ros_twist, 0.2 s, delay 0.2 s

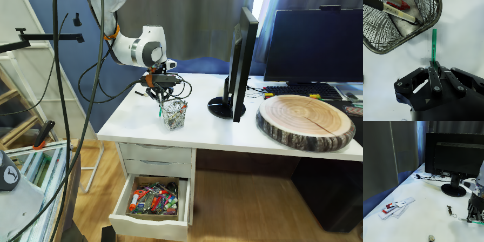R 437 454 49, 3 3 -100, -95 31 -2, 10. Camera 311 -322 500, 23 78 -58, 96 -29 0

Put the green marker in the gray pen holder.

twist: {linear: {x: 0.000, y: -0.007, z: 0.053}, angular: {x: 0.18, y: -0.14, z: -0.71}}
gripper: {position: 0.000}
